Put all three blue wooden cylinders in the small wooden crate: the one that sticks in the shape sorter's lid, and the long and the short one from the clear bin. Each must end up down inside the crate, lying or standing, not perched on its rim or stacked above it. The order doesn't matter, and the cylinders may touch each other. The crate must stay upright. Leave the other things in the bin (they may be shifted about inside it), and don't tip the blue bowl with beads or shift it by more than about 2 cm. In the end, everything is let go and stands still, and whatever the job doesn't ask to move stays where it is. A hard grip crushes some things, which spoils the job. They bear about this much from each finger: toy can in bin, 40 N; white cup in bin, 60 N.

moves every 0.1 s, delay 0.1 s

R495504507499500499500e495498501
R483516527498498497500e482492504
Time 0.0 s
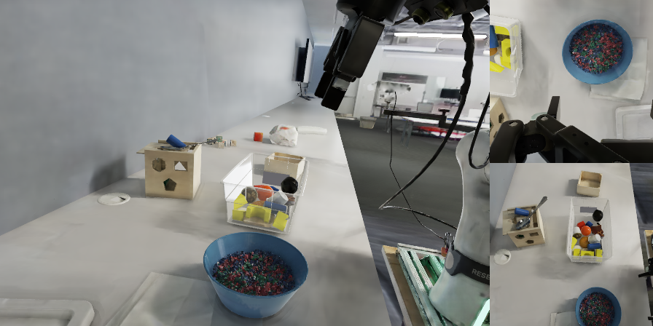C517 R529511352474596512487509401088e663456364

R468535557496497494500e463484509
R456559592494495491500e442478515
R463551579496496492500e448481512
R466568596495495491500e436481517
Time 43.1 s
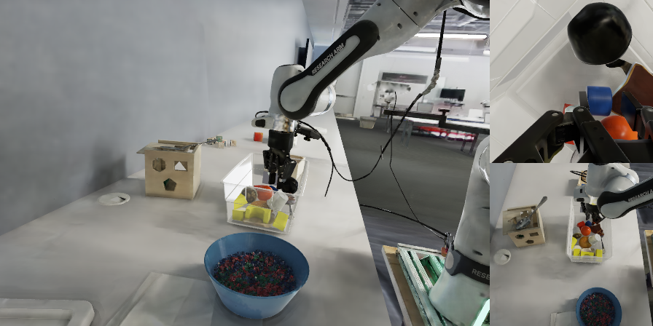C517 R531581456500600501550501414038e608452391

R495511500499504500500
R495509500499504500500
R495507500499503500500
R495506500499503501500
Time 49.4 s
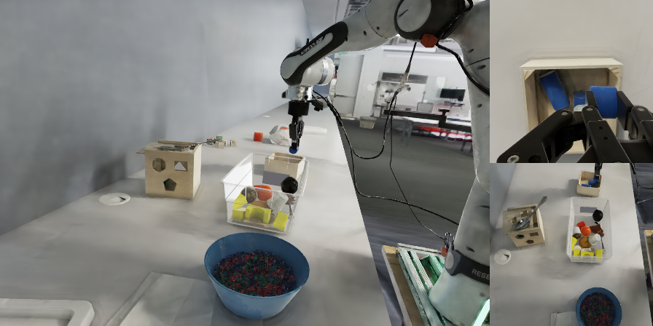C517 R554563514504600497458499409025e601462412

R501504514501504499490
R499503511
R499502509
R498501507
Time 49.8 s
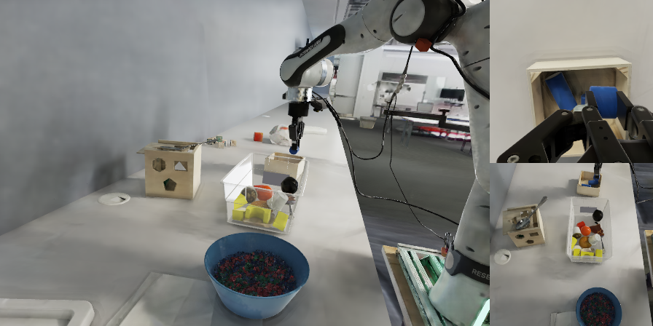C517 R555564516504600497456500410025e600464414

R499500507
R499500507
R499500506
R499501504
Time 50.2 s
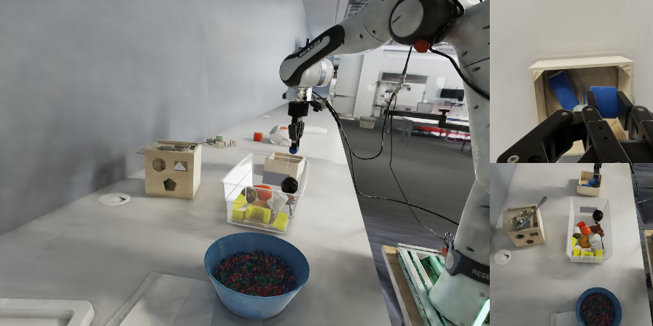C517 R555564518504600498455500411025e600464414

R499501502
hold
hold
R499499498
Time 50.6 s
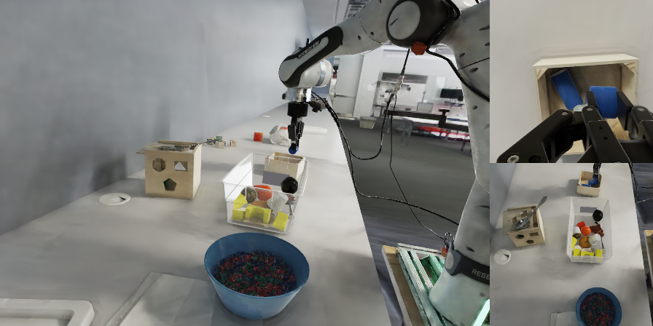C517 R554564519505600498455500411025e599465415

R500499498
hold
hold
hold
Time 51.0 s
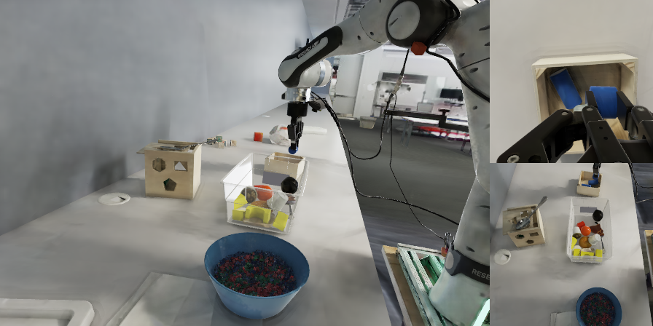C517 R554564519505600498455500411025e599465415

R501511498499499500490
R502522498499498499490
R503533498
R503537498
R501531500
R501527500
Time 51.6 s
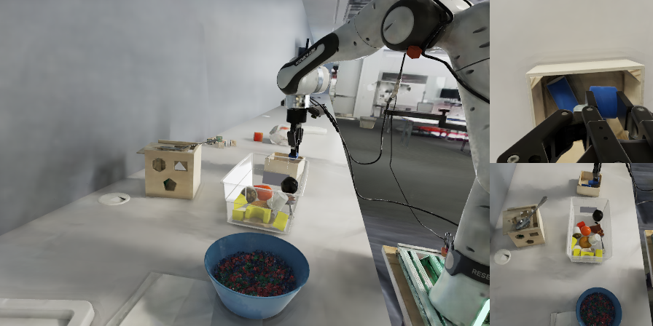C517 R555572518507600496454500411025e597467416

R500522500501497501490
R500519499501497502490
R499514499501497502490
R499513499501497502490
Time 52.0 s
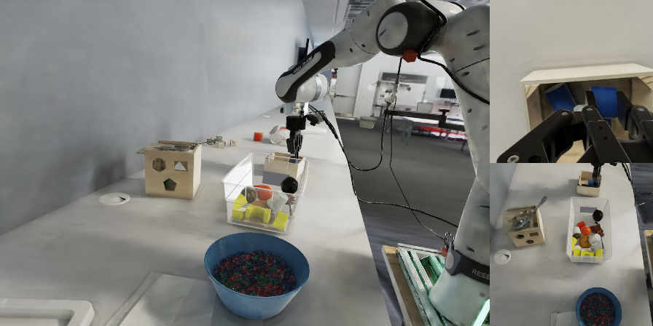C517 R556577518508600496454500411025e596469418

R499512499502497502490
R499513499502497502490
R499513499501497502490
R499513499501497502490
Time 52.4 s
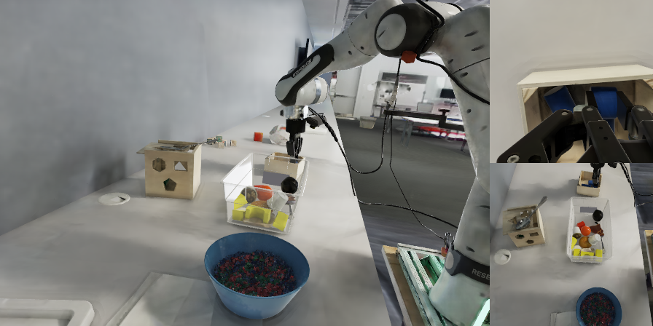C517 R556580518508600496454500411025e595469418

R499514499501497502490
R499511499501497502490
R499509499501496502490
R499506499501496502490
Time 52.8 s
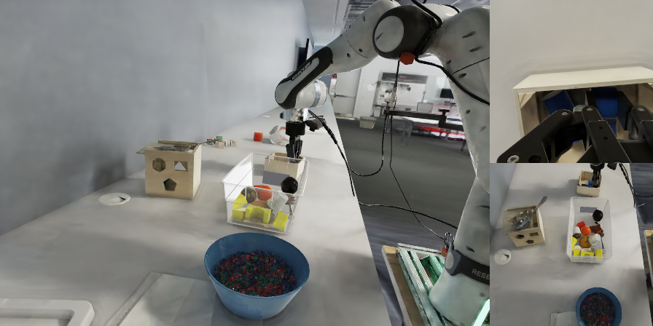C517 R556582518508600496454500411025e594470419

R499504499501496502490
R499504499501497503490
R499504499501497503490
R499503499501497502490
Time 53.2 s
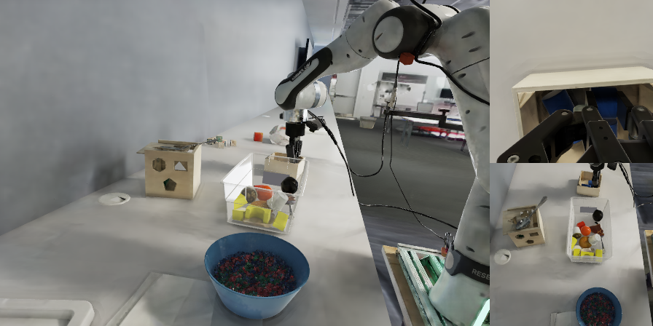C517 R556583518507600496455500411025e594470419

R500501498
R501499499500499501514
R502498499500500501513
R502497499500500501513
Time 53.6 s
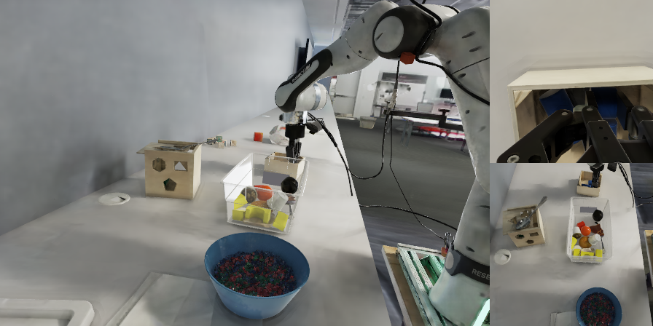C517 R555584518506600497457500410028e595470419

R501497498500500500507
R500497498
R499499498
hold
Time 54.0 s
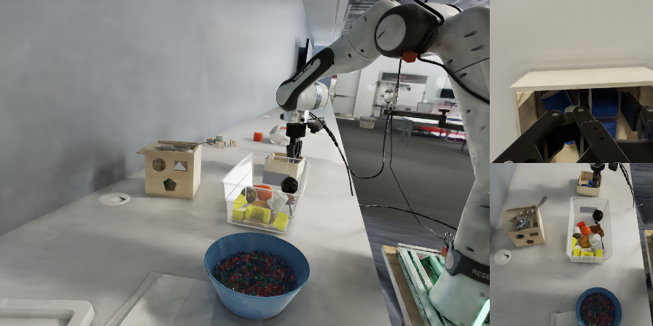C517 R556584518505600497457500410038e595470419

hold
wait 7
R500487501
R499473502
R498453502
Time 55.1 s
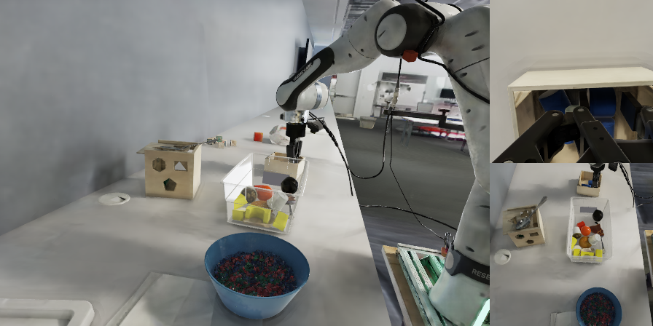C517 R555583517506600497457499410038e596469418

R498437503
R498434503
R498438503
R499453502500502499540
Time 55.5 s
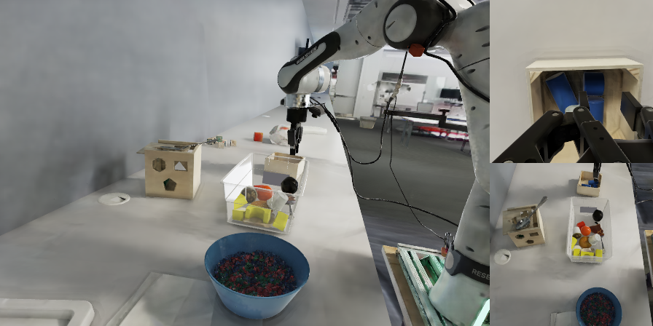C517 R554567518505600497458499409038e598466416

R499466503500502499540
R500481503500502498540
R500491503500502498539
R500497503500502498530
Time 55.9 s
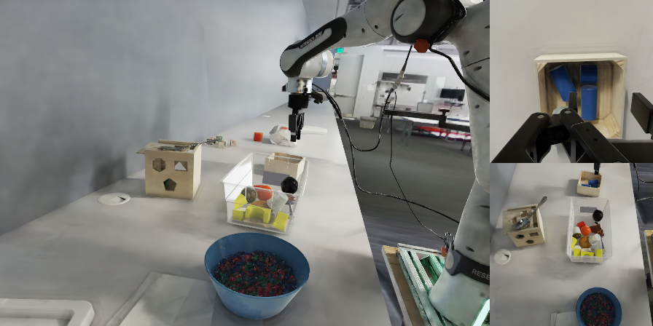C517 R554557518504600497458499409061e600463414

R500498503500502498522
R500498503500502498514
R500498503500502498505
R500499503
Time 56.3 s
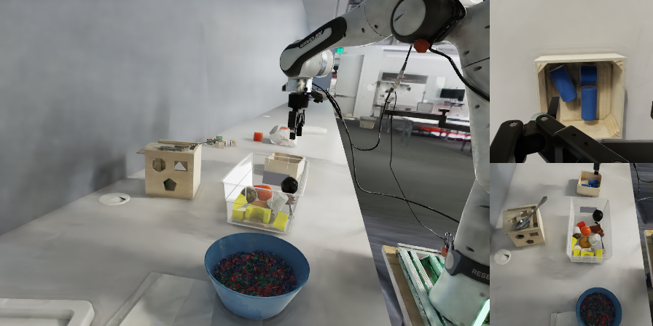C517 R554556518505600497457499410088e600463413

R500500504
R499501504
R499502503
R499502502
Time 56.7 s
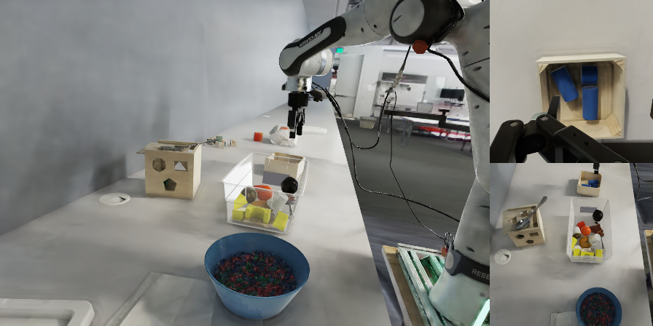C517 R554556518506600497456500410088e600464414

hold
hold
hold
hold
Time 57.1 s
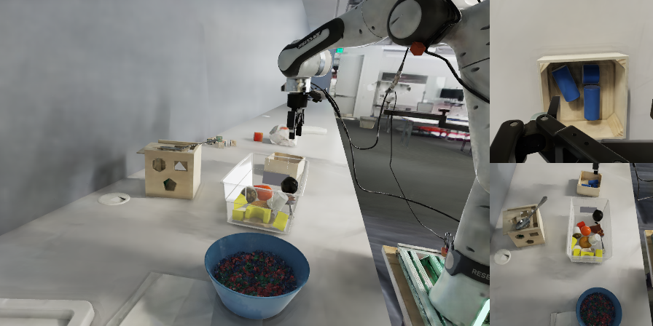C517 R554556519506600497456500410088e599464414

hold
hold
hold
hold
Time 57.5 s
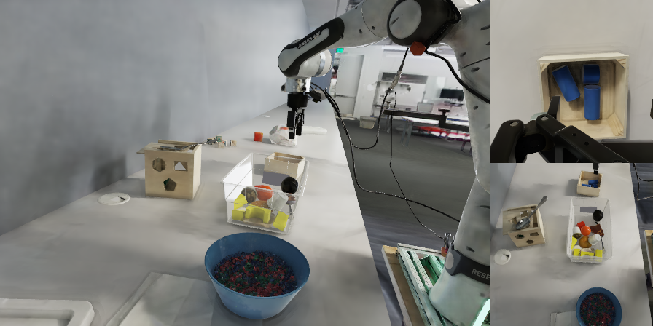C517 R554556519506600497456500410088e599464414

hold
hold
hold
hold
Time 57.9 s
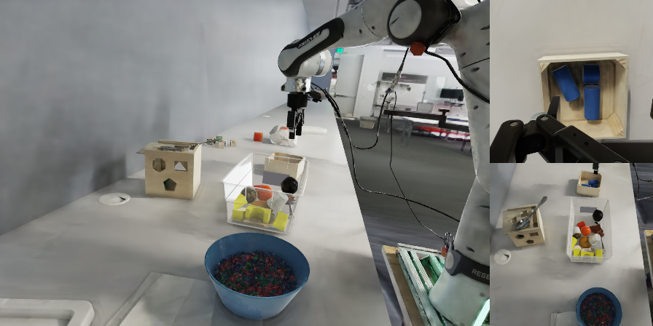C517 R554556519506600497456500410088e599464414

hold
hold
hold
hold
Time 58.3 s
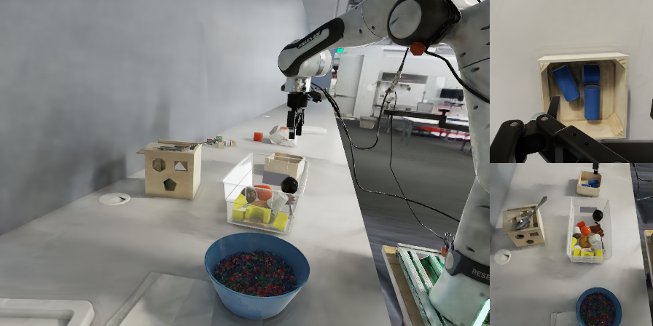C517 R554556519506600497456500410088e599464414

done
